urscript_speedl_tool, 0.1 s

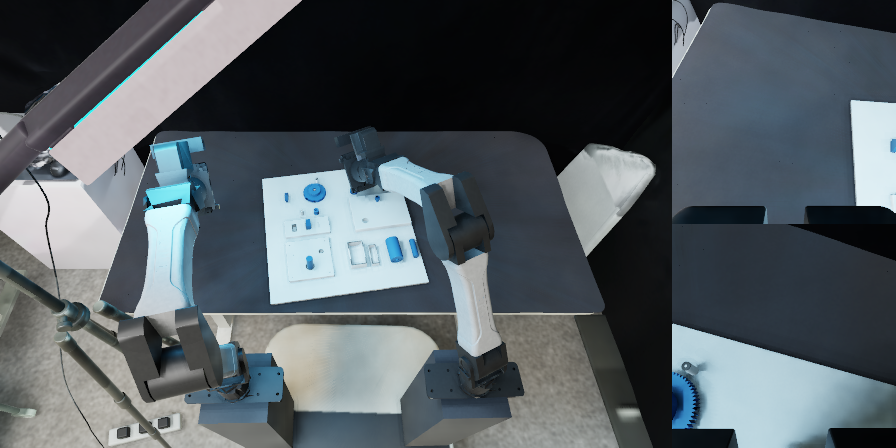R 50 881 701, -29 73 61, 91 1 42, 12. L -286 720 518, -16 70 69, 97 0 23, 0. Camera 917, 0 84 55, 100 0 0

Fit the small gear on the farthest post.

speedl(in_tool([0.093, 0.000, -0.059, 0.00, 0.12, 0.00]), a=5) # right
rq_move(255) # right
speedl(in_tool([0.000, 0.000, 0.000, 0.00, 0.00, 0.00]), a=5) # left
rq_move(255) # left
